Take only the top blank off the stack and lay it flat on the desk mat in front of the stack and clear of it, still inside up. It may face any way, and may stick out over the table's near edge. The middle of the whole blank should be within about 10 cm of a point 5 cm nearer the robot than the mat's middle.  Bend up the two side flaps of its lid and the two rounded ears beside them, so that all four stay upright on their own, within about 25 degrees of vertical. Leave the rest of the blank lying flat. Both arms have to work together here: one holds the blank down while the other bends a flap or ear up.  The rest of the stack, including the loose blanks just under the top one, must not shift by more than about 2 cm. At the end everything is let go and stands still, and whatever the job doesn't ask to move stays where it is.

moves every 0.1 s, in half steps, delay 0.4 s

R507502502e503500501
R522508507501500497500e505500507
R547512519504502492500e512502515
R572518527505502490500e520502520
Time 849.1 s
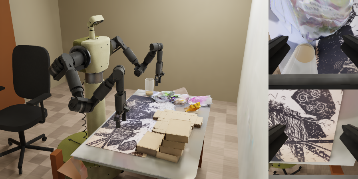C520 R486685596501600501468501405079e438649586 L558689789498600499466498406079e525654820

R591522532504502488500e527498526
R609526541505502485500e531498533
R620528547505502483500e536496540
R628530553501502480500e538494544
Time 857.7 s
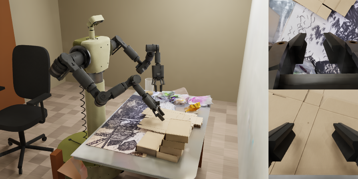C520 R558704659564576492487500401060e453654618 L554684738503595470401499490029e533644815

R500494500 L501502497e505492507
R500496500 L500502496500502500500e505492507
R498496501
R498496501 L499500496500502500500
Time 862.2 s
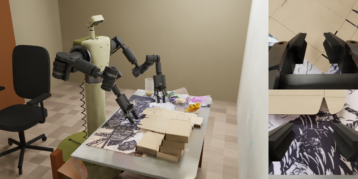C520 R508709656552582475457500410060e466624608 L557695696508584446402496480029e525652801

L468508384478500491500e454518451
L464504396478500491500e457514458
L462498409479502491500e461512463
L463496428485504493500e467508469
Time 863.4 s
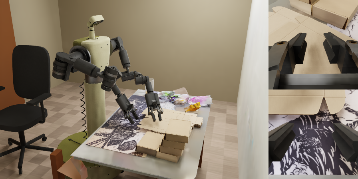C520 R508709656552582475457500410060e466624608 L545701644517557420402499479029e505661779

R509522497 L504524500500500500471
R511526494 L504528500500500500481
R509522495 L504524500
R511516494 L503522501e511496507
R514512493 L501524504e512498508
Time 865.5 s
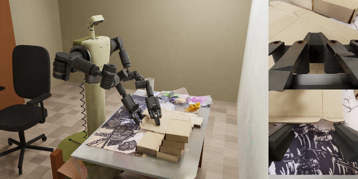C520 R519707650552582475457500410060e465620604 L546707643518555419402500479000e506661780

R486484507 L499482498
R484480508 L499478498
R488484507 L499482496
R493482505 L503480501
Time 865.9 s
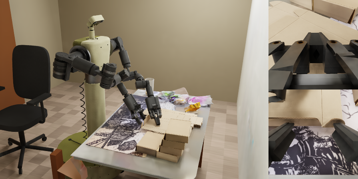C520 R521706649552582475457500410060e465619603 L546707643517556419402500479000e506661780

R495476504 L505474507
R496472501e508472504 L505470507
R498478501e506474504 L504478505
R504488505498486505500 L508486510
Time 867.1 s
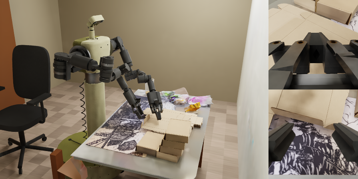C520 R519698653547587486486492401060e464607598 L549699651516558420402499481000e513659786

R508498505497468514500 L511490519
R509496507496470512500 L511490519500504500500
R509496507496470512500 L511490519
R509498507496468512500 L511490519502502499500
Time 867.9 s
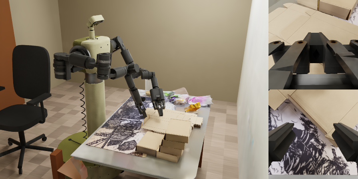C520 R522698655533594500537487408060e462602594 L553697659512559420401500486000e518658793

R504498505498484507500 L505494509
R507498506497478510500 L506494511500502500500
R505498507498480507500 L507494512
R504500505498482507500 L506492511500502500500
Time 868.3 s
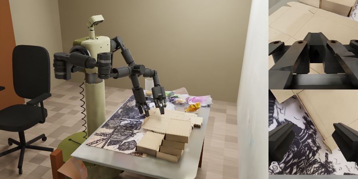C520 R524697656525597504555489417060e464602596 L556696663511560420401500487000e519657796

R505500502498482507500 L505492509
R504498505498484507500 L505494509500502500500
R502498506498486507500 L505494509
R502500506498488505500 L507494506
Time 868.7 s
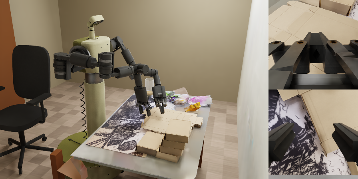C520 R525697657518598505568491428060e465603599 L556696666509560421401500489000e520657798

R501500504500488504500 L504494505500502500500e497502499
R503498503500488504500 L504494505
R503500503498490505500 L504496505
R501500504500490504500 L503496503
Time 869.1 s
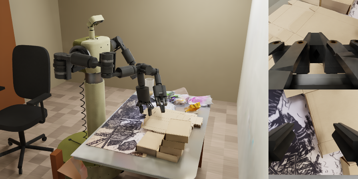C520 R526697658513599505576493436060e467603602 L557695668508561421401500489000e521656799

R501498504499492503500 L503496503499502498500
R501500502499494503500 L501494504
R501500504499494503500 L501494504
R503500501499494503500 L503496501
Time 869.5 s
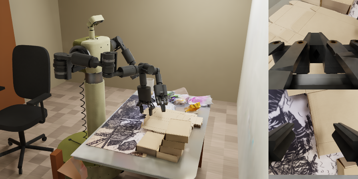C520 R527696658509599505582495443060e468603605 L558694669508561421400500490000e521656799

R501498502501494502500 L503496501
R501498502501494502500 L503496501
R503500503499492503500 L503496503500502500500
R503500503499494503500 L503494503
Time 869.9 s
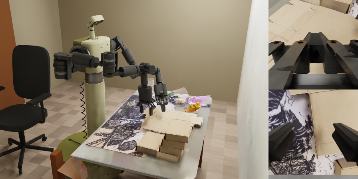C520 R527696658507600505585496447060e469603607 L558694670507561421400500491000e522656800

R501500502499494503500 L503494503
R501500502499492503500 L503496501
R501500504499494503500 L503496501
R501500502499494503500 L501496504
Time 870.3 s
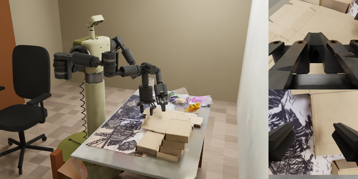C520 R527696659505600505587498451060e470603609 L558694671506561421400500492000e522656801

L503496501
hold
hold
L499496498
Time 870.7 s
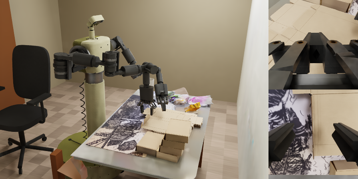C520 R528696659503600504590499455060e470603611 L559694671506561421400500492000e523655801

L499496498
hold
R501520504e502512506
R502556512500498500500e504534516
R502564512e503538518
R499534509e502520510
R499508503
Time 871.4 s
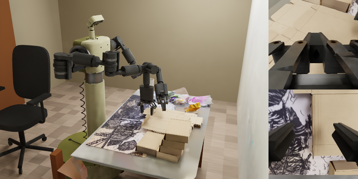C520 R527698659503600504590499456060e471605613 L559694672506561421400500492000e523655802

hold
hold
hold
R502500499500498500460
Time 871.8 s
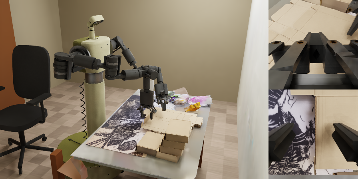C520 R528706662502600505590500456060e471609615 L559693672506561421400500492000e523655802

R502500499500498500460
R500500500500500500460
R500500500500500500470
R500500500500500500490
hold
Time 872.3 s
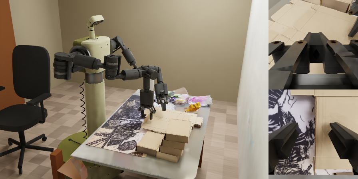C520 R528706661502600505590500457030e471609615 L559693672506561421400500492000e523655802

hold
hold
R500496500
R500494500
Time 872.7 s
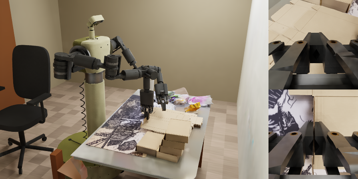C520 R528706661503600505590500457002e471609615 L559693672506561421400500492000e523655802

hold
hold
hold
hold
R489500504 L491498503502504499500
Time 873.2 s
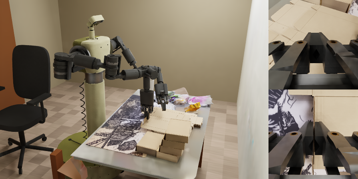C520 R528705661503600504590499457002e471609614 L559693672506561421400500492000e523655802

R477500508 L482496509502508499500
R474500510500498500499 L481496511502508499500
R473500508 L481498511502508499500
R479500506 L484498508500506500500
R481500507500498500499 L484498508501506502500
R477500508 L480496510502508499500
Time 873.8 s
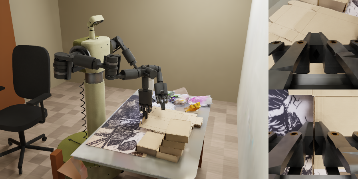C520 R524705664503600505591499458002e470609613 L556692673504562421400500496000e524655803

R474500510500498500499 L480498510502508499500
R474500510 L480498510502508499500
R474500510500498500499 L480496510502508499500
R481500505 L484496508
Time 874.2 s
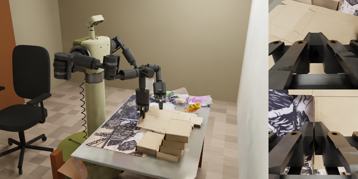C520 R519705665503600505591499459002e470609610 L552692675499562422400500501000e524654805

R481500505 L484498508503504501500
R476500509500498500499 L483500511503506501500
R474502510 L478500510502508499500
R476502509 L478500510502508499500
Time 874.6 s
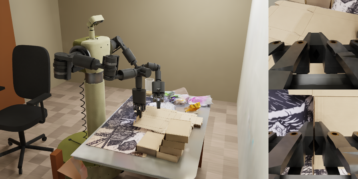C520 R514705667503600505592500460002e469608608 L548691676496563422400501506000e525654806

R476500509500498500499 L478500510502508499500
R481500507 L486500507500506500500e494506500
R479500508 L486500507500506500500e493508498
R476500509500498500499 L480502510502506499500
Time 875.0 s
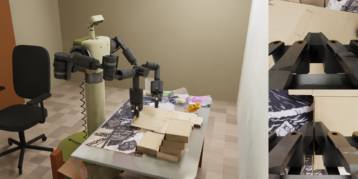C520 R509705669502600505592500461002e469608607 L544691679492564424401501511000e526654807

R476500509 L478502510502508499500
R476500509 L480500510502508499500
R474500510500498500499 L481502511503508501500
R479500508 L486502507500506500500
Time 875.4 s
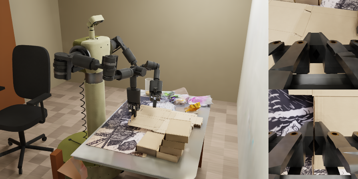C520 R504705671502600505592500462002e468608606 L541690680489565424401502516000e525654808

R481502507 L484502508500506500500
R477502508 L482502509502506499500
R474502510 L480506510503508501500
R474502512 L478506510502508499500
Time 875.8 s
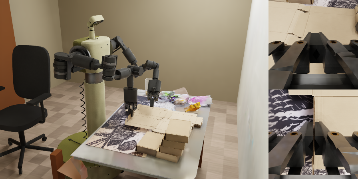C520 R499705673502600505593500463002e468608606 L537691682484565426402501522000e526654809

R474502512500498500499 L479504512502506499500e493508498
R479502508 L486504509502506499500e492508496
R479502508 L484506508502506499500
R476502511 L479506508500508500500
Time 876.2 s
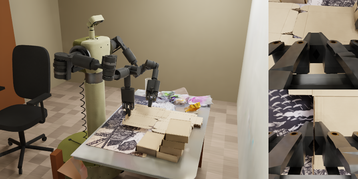C520 R494705675502600505593500462002e468608605 L532692684480566428404501527000e526654810

R474502512 L480506510502508499500
R474502512 L481506511503506501500
R474502512 L479508512503508501500
R478502510 L482506509502506499500
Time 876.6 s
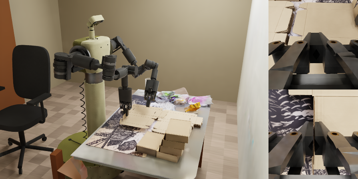C520 R489706676502600505593500463002e468608606 L529692686477567429405502532000e525655810

R478504510 L482508509502506499500
R476504509 L480508510502508499500
R474504510 L480508510500508500500e490512497
R474504512 L480510510500508500500e488514496
